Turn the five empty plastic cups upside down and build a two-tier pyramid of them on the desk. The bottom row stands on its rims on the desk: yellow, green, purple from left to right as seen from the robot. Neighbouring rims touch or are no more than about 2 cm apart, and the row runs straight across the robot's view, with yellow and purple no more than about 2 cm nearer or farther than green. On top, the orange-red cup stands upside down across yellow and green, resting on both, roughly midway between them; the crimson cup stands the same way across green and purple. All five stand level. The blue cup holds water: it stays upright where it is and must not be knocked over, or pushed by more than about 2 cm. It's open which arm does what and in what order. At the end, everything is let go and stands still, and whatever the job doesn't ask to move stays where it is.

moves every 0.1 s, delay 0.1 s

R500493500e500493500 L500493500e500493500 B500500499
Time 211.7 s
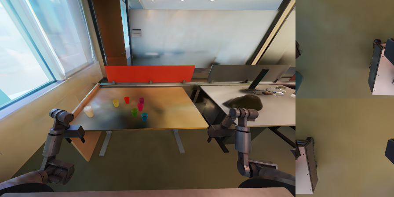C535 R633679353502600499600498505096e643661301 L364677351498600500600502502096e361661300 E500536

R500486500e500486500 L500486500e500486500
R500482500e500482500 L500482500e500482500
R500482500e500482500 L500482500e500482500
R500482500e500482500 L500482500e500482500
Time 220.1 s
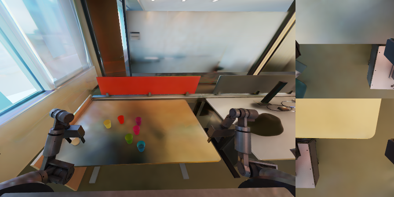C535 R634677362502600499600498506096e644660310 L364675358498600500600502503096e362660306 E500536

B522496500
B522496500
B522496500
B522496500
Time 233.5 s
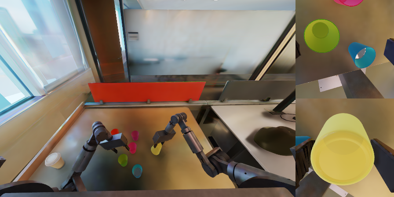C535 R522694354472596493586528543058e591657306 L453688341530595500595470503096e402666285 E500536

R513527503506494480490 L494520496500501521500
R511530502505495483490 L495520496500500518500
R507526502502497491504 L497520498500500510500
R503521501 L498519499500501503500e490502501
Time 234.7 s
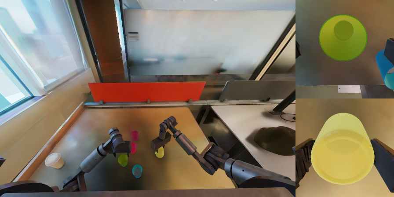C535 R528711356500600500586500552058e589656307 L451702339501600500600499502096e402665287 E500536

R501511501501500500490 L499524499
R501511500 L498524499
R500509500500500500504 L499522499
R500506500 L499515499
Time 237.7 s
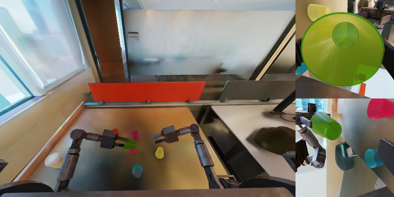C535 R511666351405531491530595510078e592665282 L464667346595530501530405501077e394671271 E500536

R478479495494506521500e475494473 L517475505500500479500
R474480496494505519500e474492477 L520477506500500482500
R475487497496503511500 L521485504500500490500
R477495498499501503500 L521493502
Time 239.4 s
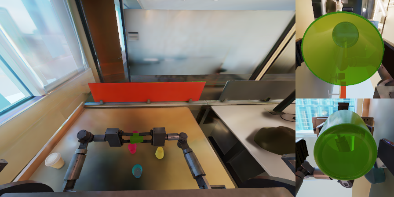C535 R487655348400504498504600500069e579662271 L476656349600501502501400500077e401670269 E500536

R500499500500500500490
R500499500500500500493e505502501
R500499500500500500493e505502501
R500500500500500500493
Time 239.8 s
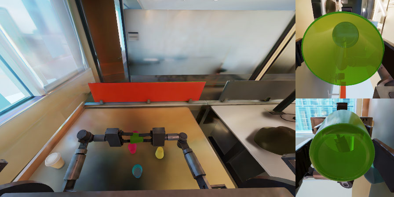C535 R486655348400504499505600500059e580662271 L476656349600500502500400500077e401670269 E500536

hold
hold
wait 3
L499500499500500500520
L498500499500500500520
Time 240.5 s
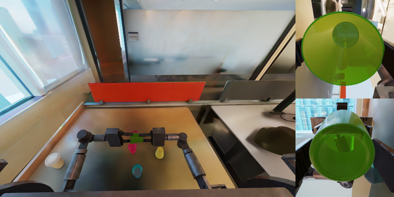C535 R486655348400504499504600500059e580662271 L476656349600500502500400500083e401670269 E500536

R511500500 L492500502500500500506
R522500500 L486501503
R538500501e527511500 L485507512502498505500e481502509
R551500501e533513500 L486513521503497511500e480501515
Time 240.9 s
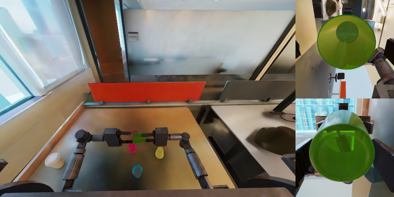C535 R493654348400504498504600500059e584664272 L472657351600502502502400500096e399671271 E500536

R556502500502498493490 L490515521504496516500
R556501501504497486490 L495513521505495518500
R548500503506495481490 L497513521506495519500
R540500503506494477490 L498513522506495519500
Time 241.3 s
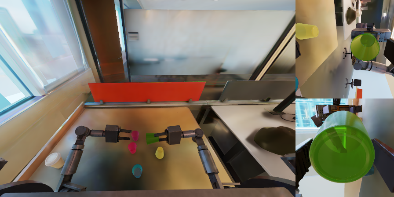C535 R516655348402518495518598504059e599668278 L468664360596526510527404495096e393670277 E500536

R538499504507494476490 L499513521506495519500
R537499505507494477490 L500514521506495520500
R537499506507494477490 L501514521505495520500
R537499506507494476490 L501513520505495519500
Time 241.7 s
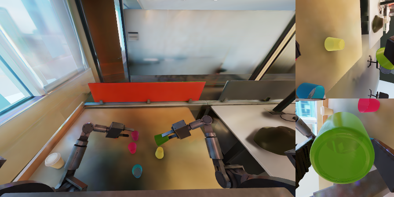C535 R532655349415552489550585517059e610665297 L467671369583553520555417491096e394668284 E500536

R535505508507494476490 L501513520506496519500
R533511510507493477490 L502513520506496519500
R522523509507493477490 L502514520505495519500
R512532508507494476490e498490517 L502514520505495519500
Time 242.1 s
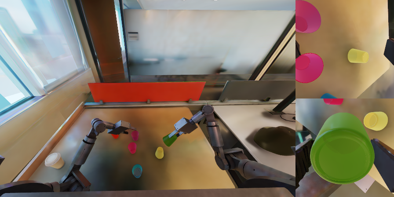C535 R546659353440579488574560531058e615658313 L467677378562572530578438491096e398665291 E500536

R506535505506493476490e492491513 L502514520506495519500
R502534503506493477490 L502514519506495519500
R502535502506493477490 L503515519505495519500
R501536502506493476504 L503515519505495520500
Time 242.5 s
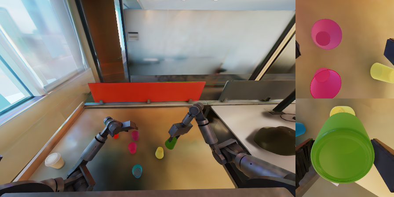C535 R549675355473596493586527543058e613655319 L467684387535584541593464494096e404660297 E500536

R500544501506494480500 L502515518505495520500
R499553501504495485490 L502516517505496519500
R500555499501498492490 L503520516504497515500
R500553499500499498504 L503523516504497512500
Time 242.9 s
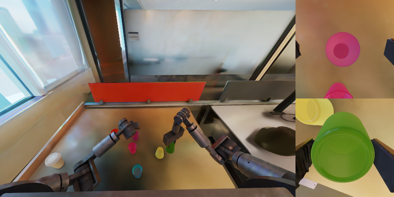C535 R549695356499600500586501551058e610655318 L468692395507587548600492500096e411655303 E500536

R502541498 L501520509502498506500e501493510
R502529498500500499490 L501517503e493498507
R501514499e499505492 L499509502
R501503499500500500504
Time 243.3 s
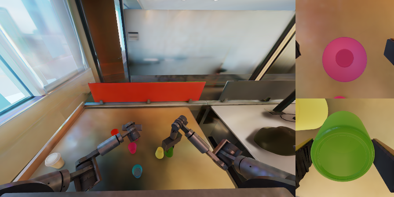C535 R549710356501600500586499551058e612659313 L468700398499587550600500502096e412652306 E500536

hold
R500500500500500500490
hold
R502503500500500500504 L500505498
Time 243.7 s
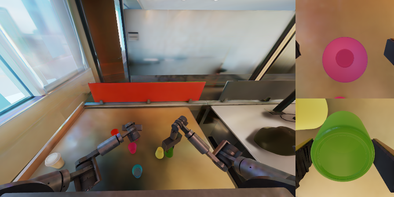C535 R549711355500600500586500551058e612660312 L468700398499587550600500502096e412652306 E500536

R503505501 L500511497
R502508500500500500490 L500519497
R501511500 L500524498
R501510500500500499504 L499523499
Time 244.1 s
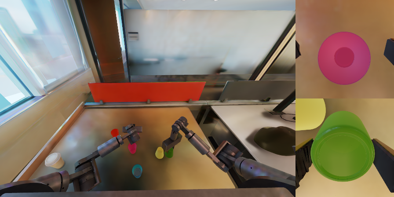C535 R550713356500600500586500551058e612660311 L469706398500586550600499502096e412654304 E500536

R501508500 L499522500e496500502
R500506499500500500490 L499516500e496499504
R500504499 L499509500
R500503500500500500515 L500505500500500501474
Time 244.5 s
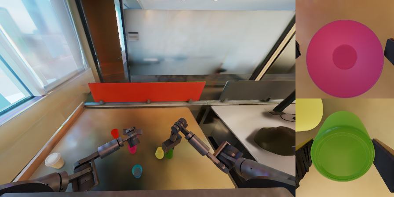C535 R550717356501600500586499551058e613661311 L468714398499587550600500502096e410654304 E500536

R500502500500500500515 L500502500500500501474
R501501500500500500505 L500500500500500500491
L500500500500500500494
L500500500500500500494
